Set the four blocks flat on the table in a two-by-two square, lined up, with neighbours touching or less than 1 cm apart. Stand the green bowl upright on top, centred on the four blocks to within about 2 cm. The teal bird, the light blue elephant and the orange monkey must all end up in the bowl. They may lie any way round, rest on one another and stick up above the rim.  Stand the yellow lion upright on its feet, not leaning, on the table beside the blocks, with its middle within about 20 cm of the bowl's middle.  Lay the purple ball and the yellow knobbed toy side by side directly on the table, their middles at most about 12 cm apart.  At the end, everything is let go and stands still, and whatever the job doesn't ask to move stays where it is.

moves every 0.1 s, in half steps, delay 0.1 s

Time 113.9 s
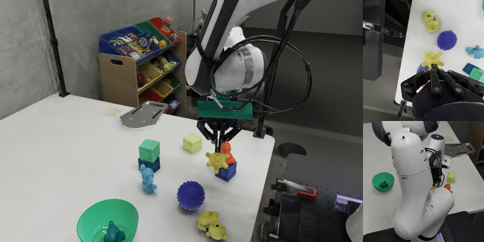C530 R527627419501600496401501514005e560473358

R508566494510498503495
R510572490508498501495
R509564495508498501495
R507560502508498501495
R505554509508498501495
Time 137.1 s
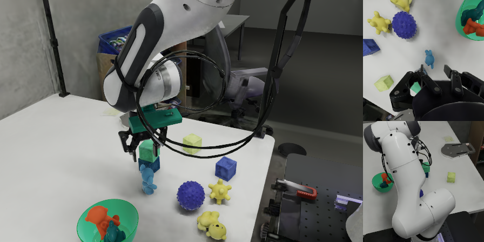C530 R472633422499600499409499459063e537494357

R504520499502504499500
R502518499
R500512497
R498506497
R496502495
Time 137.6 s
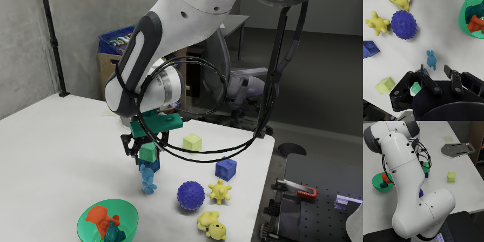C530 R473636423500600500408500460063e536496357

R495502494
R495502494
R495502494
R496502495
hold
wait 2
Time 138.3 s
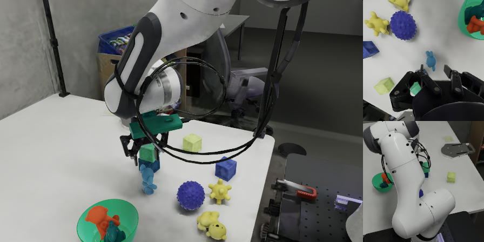C530 R473636422500600500408500460063e535497357

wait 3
R498516501
R500532503
R500554503
R497572502
R496574505
R495566506
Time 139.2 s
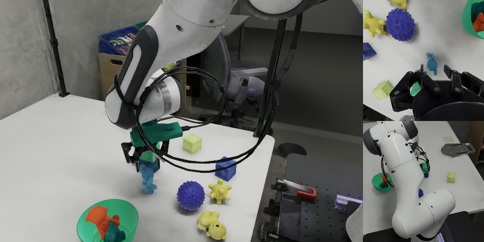C530 R474644421500600500408501462063e533500357

R493542508
R492522509
R491506507498494504500
R491498505498494504500
R494496502497494502460
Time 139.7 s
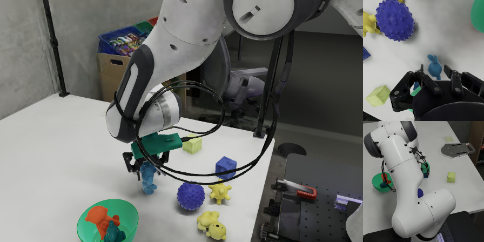C530 R473650422501600501408501462061e531505358

R496498501497496502460
R497498500497496502460
R500498500498498501460
R500498500498498501461
R500498497500500500469
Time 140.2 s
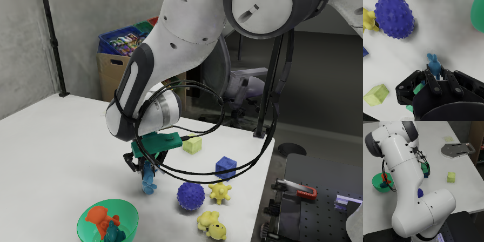C530 R473650423500600501408500460032e531505359

R500498497500500500469
R500498497500500500469
R500498497
R500498497
R500498497
R500498497
R500486497
R500474497
R503454498
R506436498
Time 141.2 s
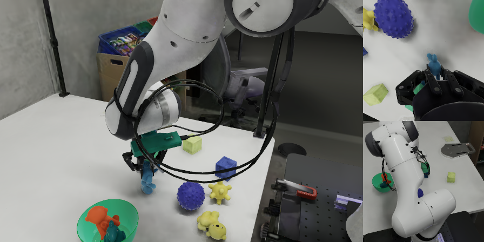C530 R471648422498600500409499460032e532504359

R513434497
R522438496499500493490
R526458495498500491490
R528474493498500491490
R529488495500502490490
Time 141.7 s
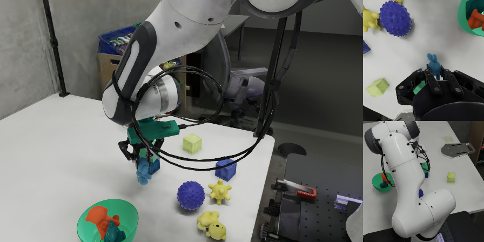C530 R469639422496600500409496460031e534499358

R528494496501500492490
R526494498501500492490
R524494499501500492490
R520492497501502492490
R513494497501502494490
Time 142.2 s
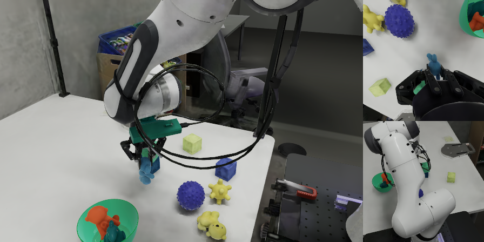C530 R472639422499600500409499459031e535498358

R506496498
hold
hold
hold
hold
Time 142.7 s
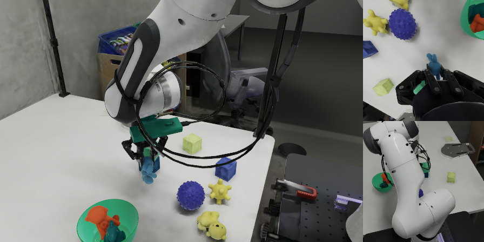C530 R473638422500600500408500460031e536495356

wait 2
R498482501
R498464501
R495426491501502502490
R491396479501504504490
R483402449503508508490
R478422426503510510490
R478446410503512510490
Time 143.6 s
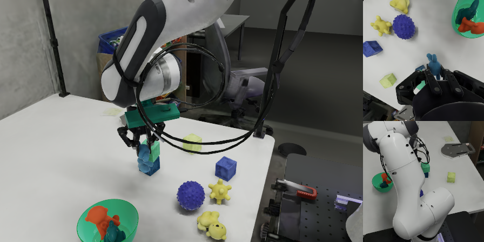C530 R470623419498600502407498463031e540490352

R476472407506512511490
R472484412509514511490
R470492417510514513490
R478496446509510511490
R477496447510510513490
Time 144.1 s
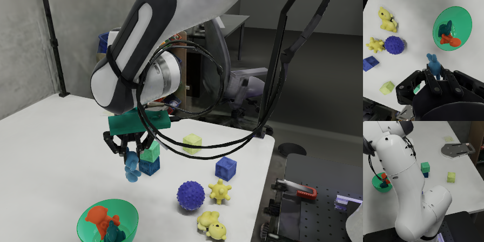C530 R465620400494600504405495470031e544484343

R473496445510512513490
R467494432509514515490
R472494448507510512490
R470496442508512514490
R467496442508514514490
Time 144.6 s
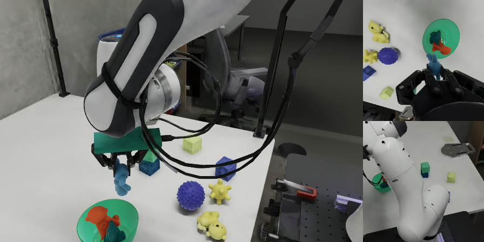C530 R460620387489599509403491477031e546483335

R462498431508514517490
R469498448507510512490
R468506446508512514490
R465512446509514515490
R459518438511516517490
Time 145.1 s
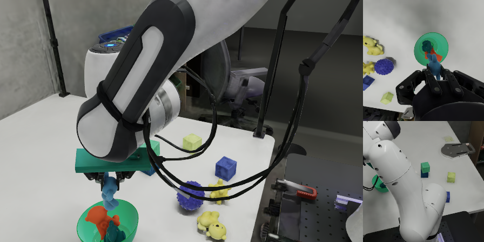C530 R456619374485598511402487482031e547484328

R460544442511514514490
R464566454510512513490
R470562481509508511490
R470566498507506509490
R471564508506504508490
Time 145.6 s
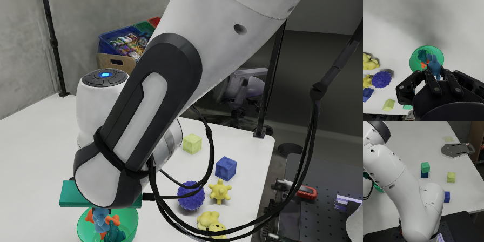C530 R454628364482597516402484488031e545489321

R469548509503502508490
R469548509502502509490
R469544509502502509490
R471544508501500507490
R471538508501500507490
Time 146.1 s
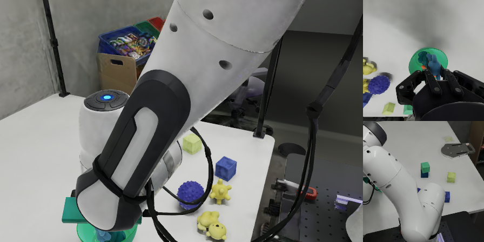C530 R454635364482597517402484489031e541494320

R472536507501500507490
R473532508501498507490
R473532508501498507490
R475532507501498507490
R475534507501498507490
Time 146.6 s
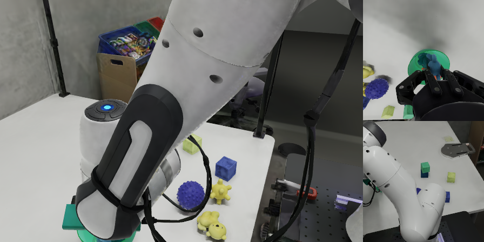C530 R453638364482597517402483490031e539496321

R476530508502496506490
R476524508502496506490
R476518508502496506490
R478516507501498507490
R478514507501498507490
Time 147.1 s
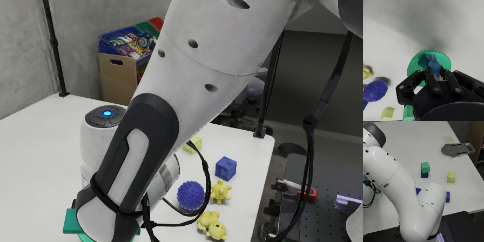C530 R453640365481597517402483490031e538498321

R481514508
R486510505
R491506502
R496500498
hold
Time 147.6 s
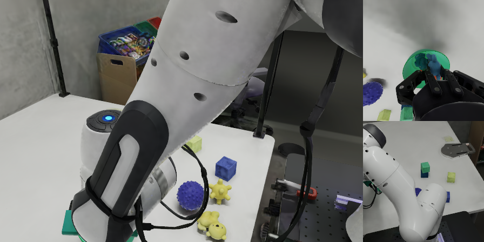C530 R450642366479596518403480489031e536501322

R502496499
R504496499
R504496499
R504496499
R504496499
R504496499
R504496499
R504496499
R504496499500500500520
R504496499500500500520
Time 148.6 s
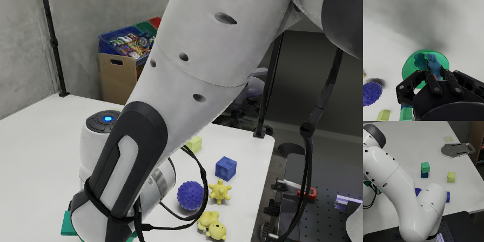C530 R450642366478596518403480489031e536501322

R504496499500500500520
R504498499500500500513
R504498499
R504500499
hold
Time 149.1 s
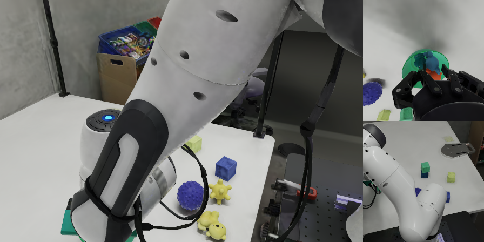C530 R450642366478596518403480489050e536500322

hold
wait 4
R505482496
R508462494
R519440515499504498526
R529424538496508495526
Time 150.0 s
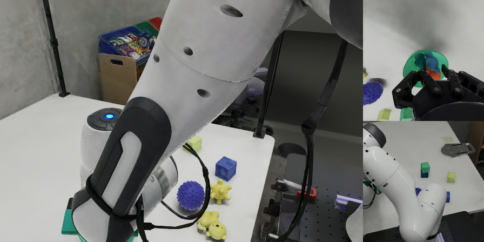C530 R451639365477596518403479488052e538498322

R536440566494512492524
R538460582490516490514
R536480591489516489505
R526494569491510489500
R523498571491510489500
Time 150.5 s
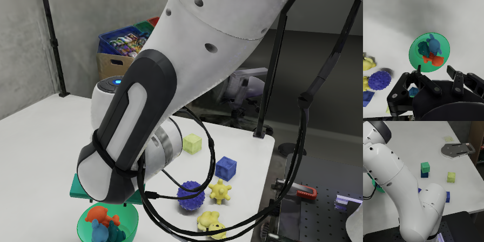C530 R456631380481597517402481499076e540492327

R519498574491510492500
R517496583490512490500
R510496568491510492500
R507494571491510492500
R505494575489510493500
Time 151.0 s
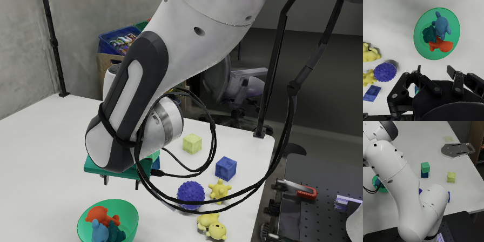C530 R461630393486598515401485507076e539491334

R508494585489512493500
R504496570492510493500
R503496576491510492500
R504498580491512492500
R506500592490512490500
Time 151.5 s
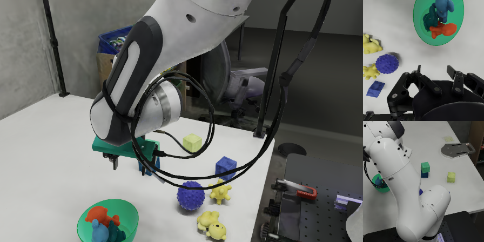C530 R464629405488599511402487514076e538491340

R502502577494510492500
R504506583493510491500
R506508586494510489500
R508510598493512488500
R505510582494508489500
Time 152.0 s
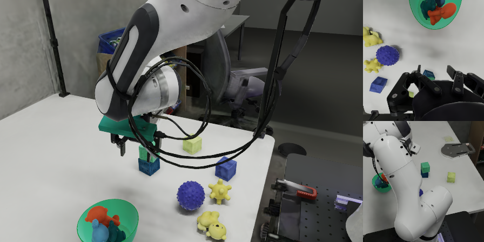C530 R467628418491599507403490523076e537492347

R508510588494510489500
R508510592494510489500
R511508603495512486500
R507508583496508488500
R507510581496508488500
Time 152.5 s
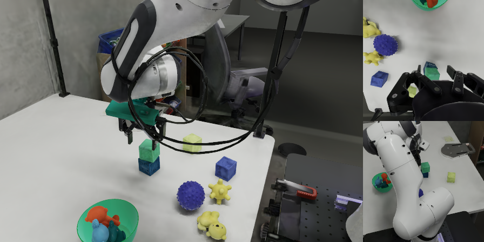C530 R469627433493600503405493530076e536496355

R507510573496508488500
R508510569496508488500
R509510567497508487500
R508510559497508487500
R505510549499506488500
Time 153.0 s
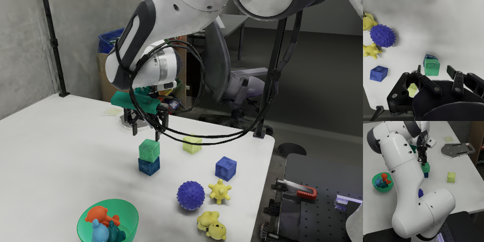C530 R471627443495600501406495534076e534499361

R505516539499506488500
R505522532499506488500
R504526528500506490500
R502530526500506490500
R501530524500504490500
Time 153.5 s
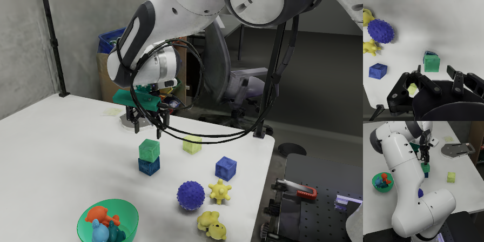C530 R472629446496600500407496536076e533502363

R500528523500504490500
R499522518498504491500
R498518517499506493500
R498514514498506494500
R497512512498506494500
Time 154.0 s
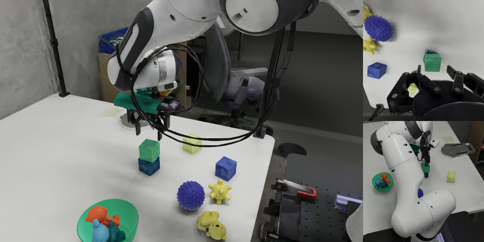C530 R472630447497600501407497536076e533504364

R497510512498504494500
R497510512498504494500
R497510512498504494500
R497508510
R499506506
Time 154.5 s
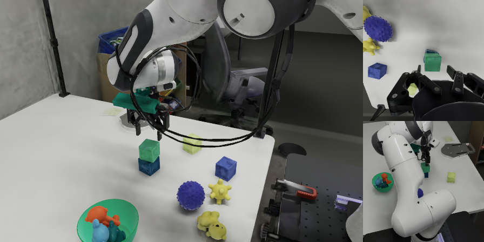C530 R472632449499600500407500538076e532505365

hold
hold
R500496497
R500496497
R500496497
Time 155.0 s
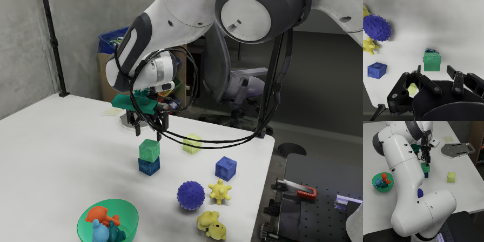C530 R472632449500600500407500538076e531507366

R503496498
R503496498
R503496498
R503496498
R503496498
R503512498
R503528498
R503550498
R504570499
R501574504
R495570509
R488550514505498504500
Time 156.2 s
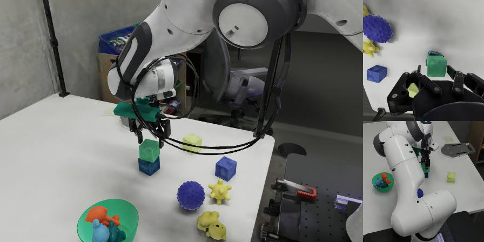C530 R474641447503600498407503538076e531510367

R484532515505498506500
R482520516505500506500
R483514514505500506500
R484514515503500508500
R485514514503500508500
